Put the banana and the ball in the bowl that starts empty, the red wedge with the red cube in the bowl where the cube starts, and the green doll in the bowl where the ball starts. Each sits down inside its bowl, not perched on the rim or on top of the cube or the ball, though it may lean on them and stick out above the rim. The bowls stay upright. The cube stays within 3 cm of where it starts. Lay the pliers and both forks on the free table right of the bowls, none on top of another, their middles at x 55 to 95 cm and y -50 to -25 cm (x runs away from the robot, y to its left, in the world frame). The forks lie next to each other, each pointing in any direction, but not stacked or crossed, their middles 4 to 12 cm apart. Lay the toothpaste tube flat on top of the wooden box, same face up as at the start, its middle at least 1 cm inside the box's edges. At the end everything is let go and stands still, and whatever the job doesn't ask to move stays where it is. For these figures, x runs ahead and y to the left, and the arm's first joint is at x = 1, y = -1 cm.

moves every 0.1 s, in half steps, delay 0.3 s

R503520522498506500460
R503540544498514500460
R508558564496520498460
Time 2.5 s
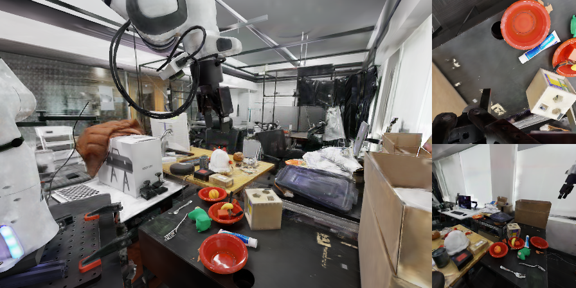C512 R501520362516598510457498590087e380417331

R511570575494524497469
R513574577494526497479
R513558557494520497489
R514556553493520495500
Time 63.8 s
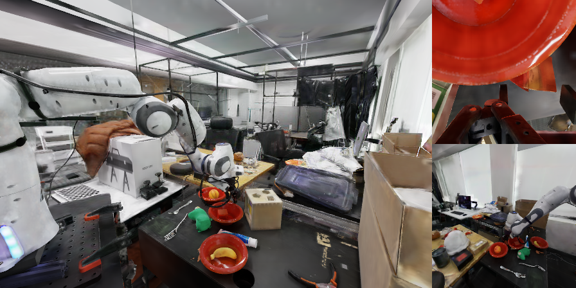C512 R523633471515598515437498577057e447507388

R509522509
R509520507
R509516509
R511514511
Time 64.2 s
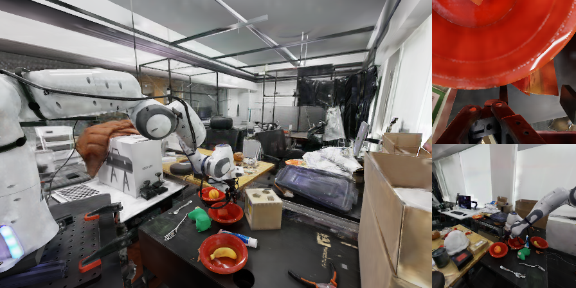C512 R523634471515598515437498578057e447509388

R511514511
R511514511
R511514511
R511510511
R511504511
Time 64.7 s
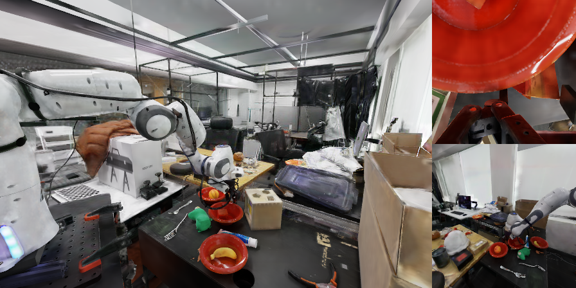C512 R523635471515598515437498578057e447510388

R513496510
R511492511
R507492507
R500494504
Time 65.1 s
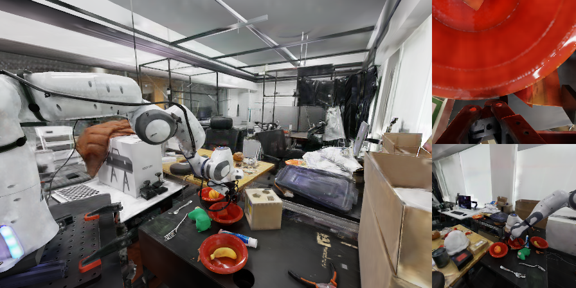C512 R523638471515598515437498577057e446512388

hold
R496500500
hold
hold
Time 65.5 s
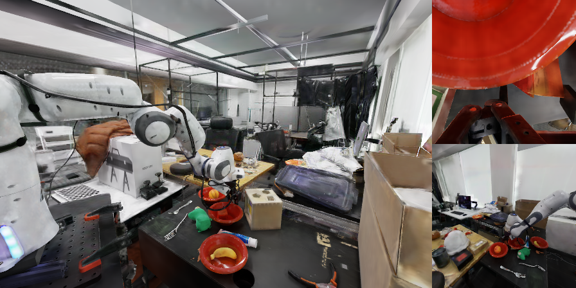C512 R525637472516597516437497578057e446513388

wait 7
R498500498500500500460
R500498498500500500460
R500498498500500500460
R500498496500502500460
R500498496500502502460
R500498496500502502460
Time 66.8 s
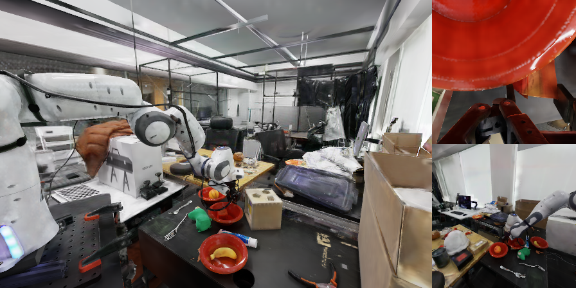C512 R524637472516597517437497577045e446513388

R500498496
R498498496
R498500496
R498500496
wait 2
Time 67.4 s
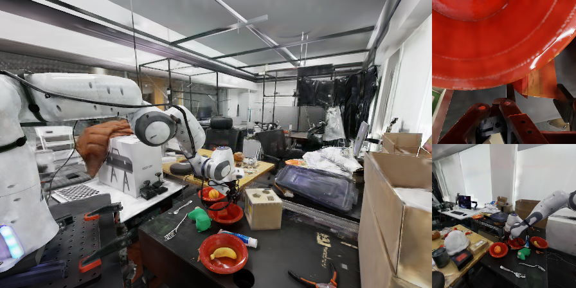C512 R525637472516597517437496578044e446513388

hold
hold
hold
R505482507
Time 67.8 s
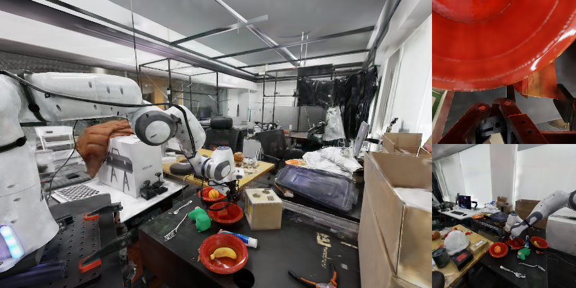C512 R524637472516597517437496578044e446513388

R510464515
R519428526
R528398535498502498490
R527368527496510497490
R524350519495520493490
R510358479495528489490
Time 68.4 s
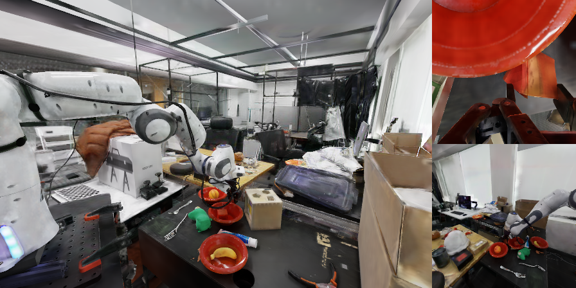C512 R526632474516597518438495578044e446510388

R496372436492532487490
R485424405494532487490
R476470388494528487490
R472504385496526486490
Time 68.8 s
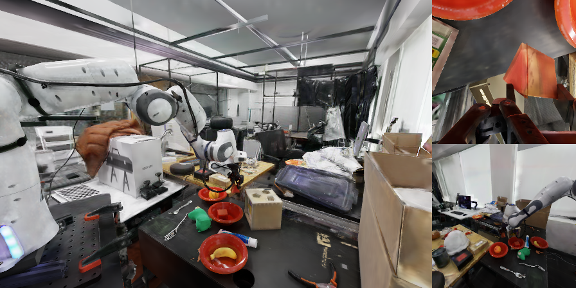C512 R531612478521596518445497583044e446497389

R474510421497516490490
R475516441499514490490
R481512458501512488490
R486510465501510488490
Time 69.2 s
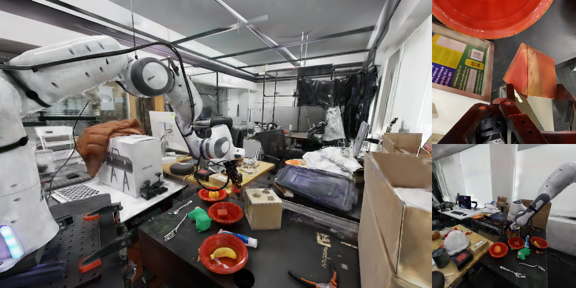C512 R529608463528595512458500591044e444480389

R489512473501508488490
R492508483501504490490
R497504490501502490490
R500502498501502490490
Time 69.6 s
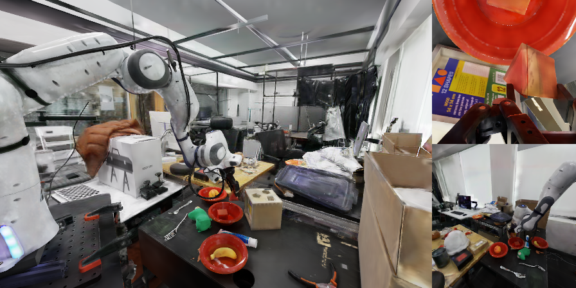C512 R526613453531594510466501594044e442477391

R502500504501500490490
R503500508501498492490
R503502512501498492490
R504502514501498492490
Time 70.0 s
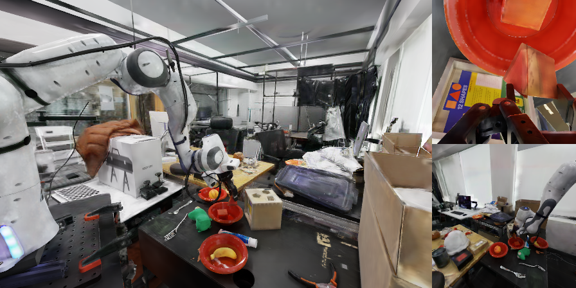C512 R524616448533594509470502595044e441477392

R506502515501498492490
R504502518501496492490
R507502521501496492490
R507502521501496492490
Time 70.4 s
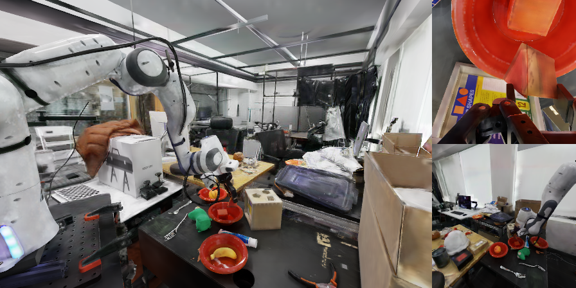C512 R523617446534594508472502596044e440477393

R509500525501496492490
R509500527501494494490
R509500527501494494490
R509500527501494494490
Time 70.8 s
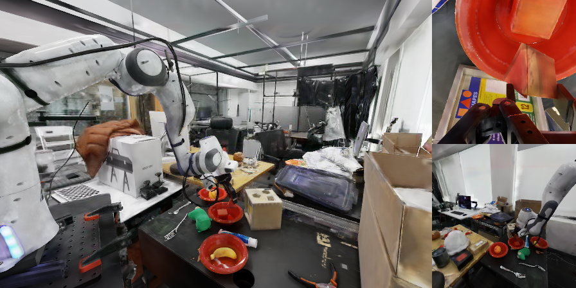C512 R523617445535593508473502596044e439477394

R509502525501494494490
R511504521500496496490
R512504515
R511504507
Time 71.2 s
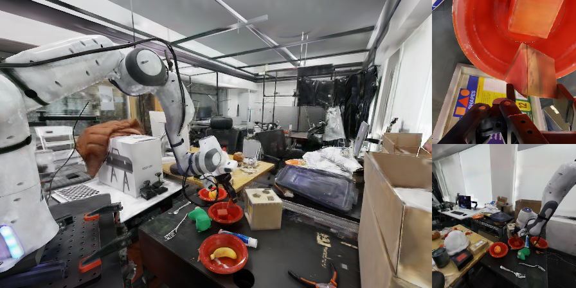C512 R523617446536593508472502596044e438477395

R508502499
R504502498
hold
hold
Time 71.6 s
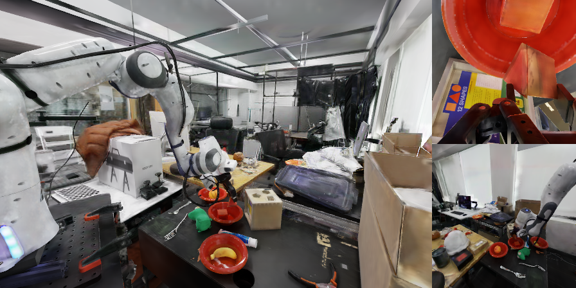C512 R524617448538592509471502596044e438478396

hold
R498498496
R498498496
R498498496
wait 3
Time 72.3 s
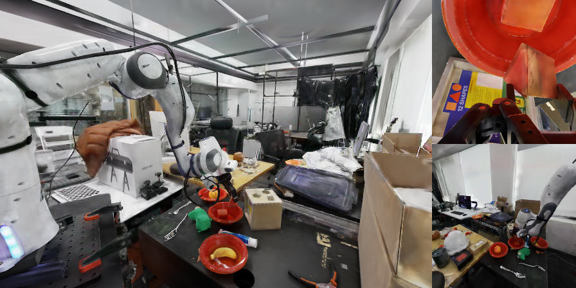C512 R524617448538592509471503596044e438479396

hold
R498498500
R498498500
R498498500
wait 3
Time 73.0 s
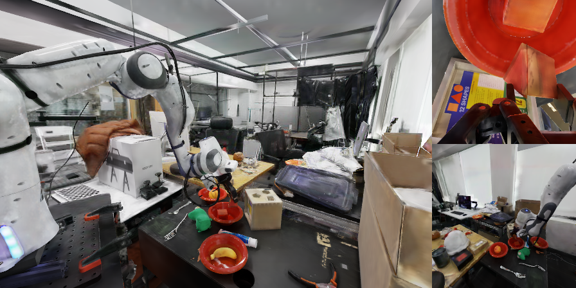C512 R524618448537592509471503596044e438479396

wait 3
R503514494502498498490
R507528489
R507542487502496496490
R505550489502494496490
R508544497503494496490
R512538503505494493490
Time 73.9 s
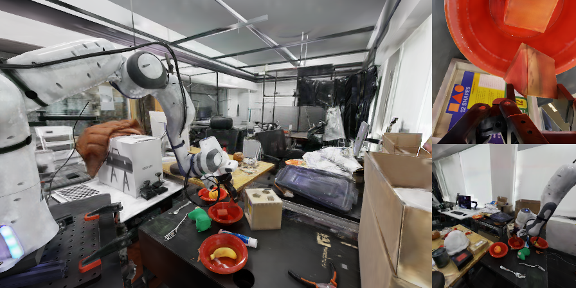C512 R524618447537593508471503596044e439479395

R517532508505494493490
R517524510505494493490
R517524510503494494490
R513528508503496494490
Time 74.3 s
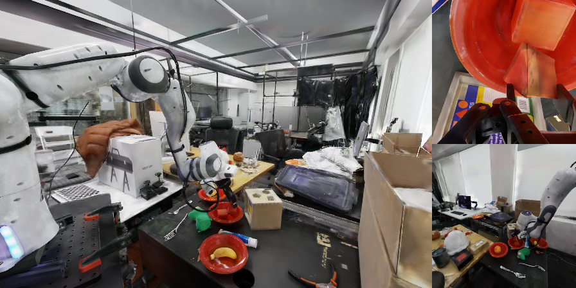C512 R523623445536593508471503596044e439482395

R511530509503496494490
R509532507503496494490
R502532504503496494490
R498532498503496496490
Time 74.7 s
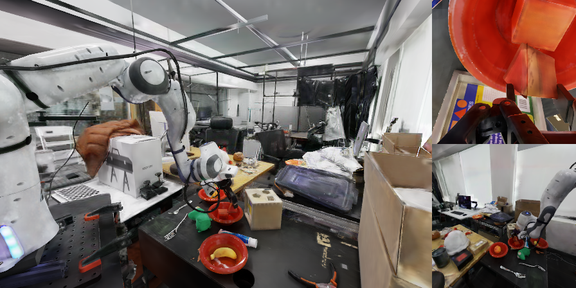C512 R524624445537593508471503596044e440483395

R498530498503496496490
R498528498502496496490
R498528498502496496490
R500526498502496496490
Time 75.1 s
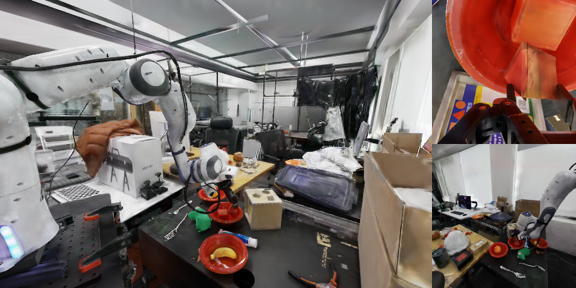C512 R524624445537593509470503595044e440484395

R500526498502496496490
R500526498502496496490
R498526498
R498520500
R500510504
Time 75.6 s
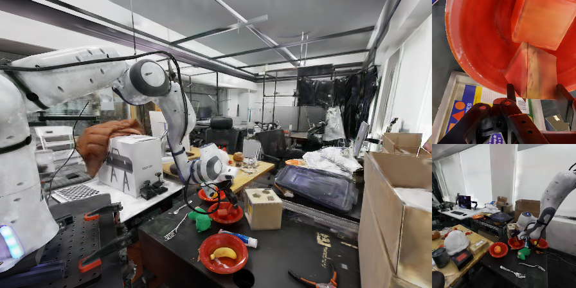C512 R524625445537592510470502595044e440485396

R505498507
R511486509
R513480507
R508484503
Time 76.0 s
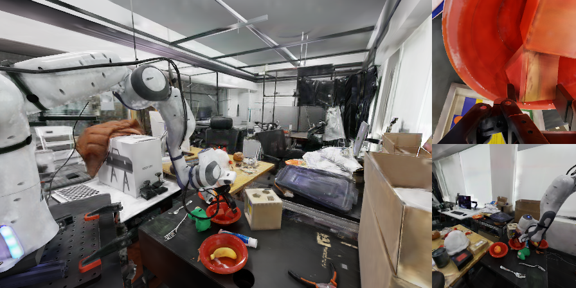C512 R522630444537592510468503595043e440488397

R504488500
R498492498
R496494497
R496494497
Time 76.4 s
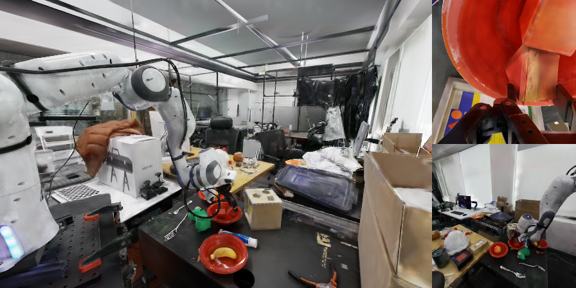C512 R524629445539592511468503595043e439489397

R496496497
R496496497
R493498495
R493500495
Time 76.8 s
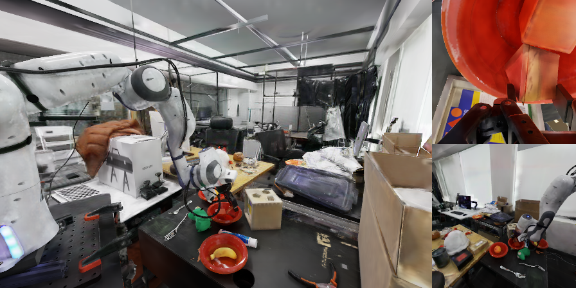C512 R525628446539591511468502595043e439488397

R493500495
R493500495
R496500498
hold
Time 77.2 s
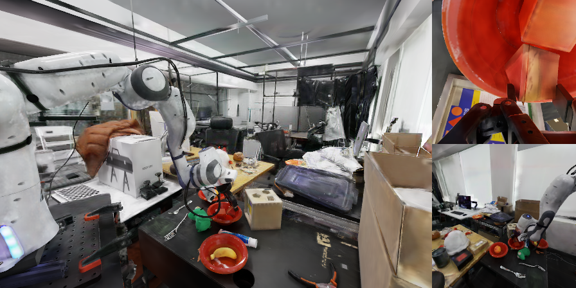C512 R524628446539591511468502595043e439488397

hold
hold
R498500502500500500514
R498500500500500500513
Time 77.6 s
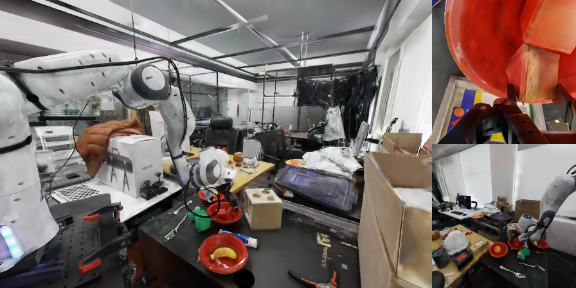C512 R524628445539592510469502595043e439488397

R498500500500500500513
R498500500500500500507
hold
hold
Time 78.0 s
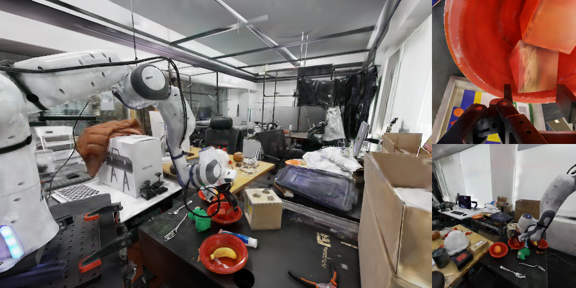C512 R524628445539592510469502595053e439487397

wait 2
R494482497
R485464496
R468436504500496500500
R455414509500492502500
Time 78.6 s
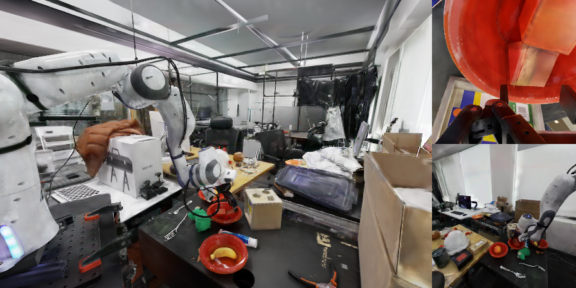C512 R524628445539592510468502595056e439487397

R446422533498484502500
R441440549497476504500
R437460562495472507500
R455482544495478505500
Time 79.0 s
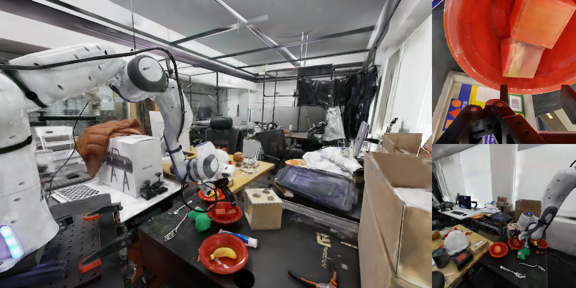C512 R520620447538592511467502595056e437480397

R463490547495476505522
R466496552495472505522
R464498567495468507518
R480498555497474504509
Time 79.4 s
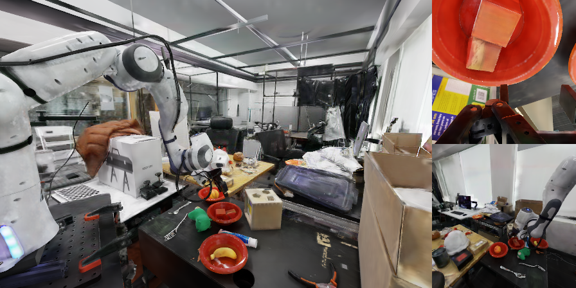C512 R511614457534593515458501591058e434473397

R489498560498474502500
R492504565498470500500
R487508576498468502500
R497510561498476500500
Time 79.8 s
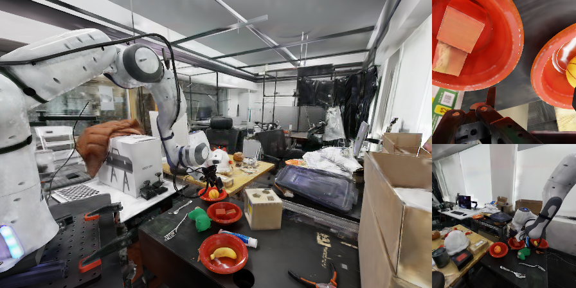C512 R502613466528594517446500584078e434472397

R503520560500478500500
R507526558500478500500
R509532555500480500500
R512534553502482498500
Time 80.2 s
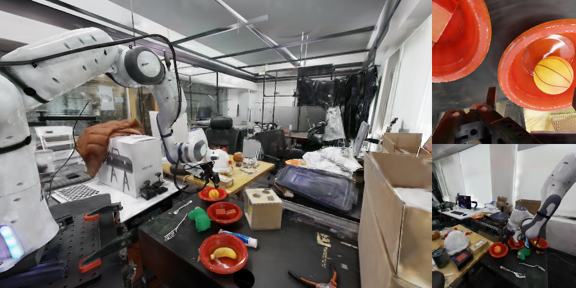C512 R496612475523595520436499577078e435473396

R518534546502486498500
R521534540502488498500
R524532533502490498500
R527530527502492496500
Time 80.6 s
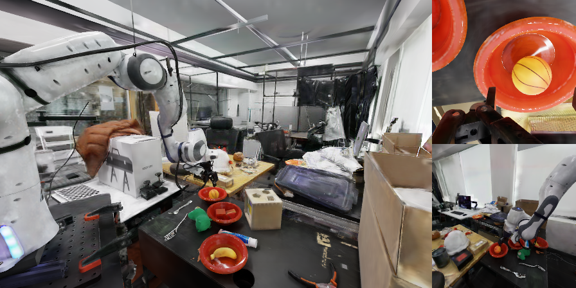C512 R492613482520596522429498571078e436476396

R529528523502494496500
R528528519502494496500
R528530517500494498500
R528528515
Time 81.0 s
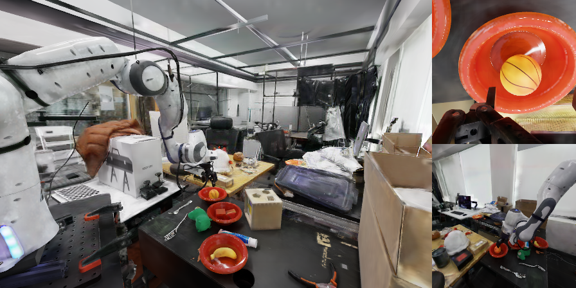C512 R491615486518596523426498567078e437479397

R530526513
R531524510
R531524508
R529522509
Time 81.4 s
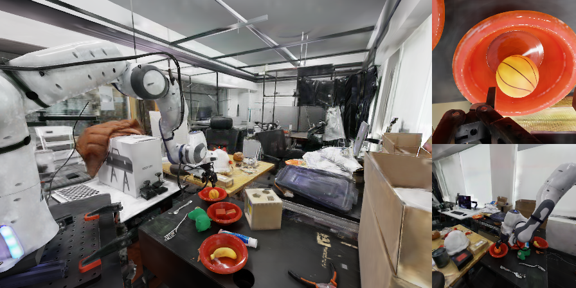C512 R491617487517596523425498566078e437482397

R529520507
R529518507
R529516507
R527516505
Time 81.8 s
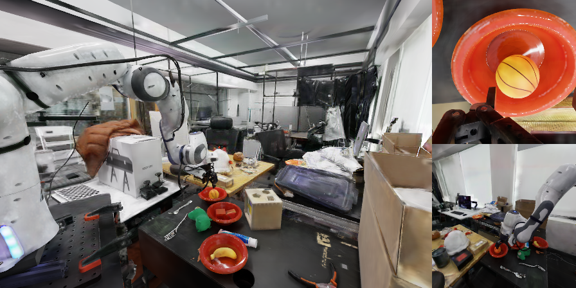C512 R491618488517596523425497566078e438483397

R527512507
R521506508
R515500508
R507496509
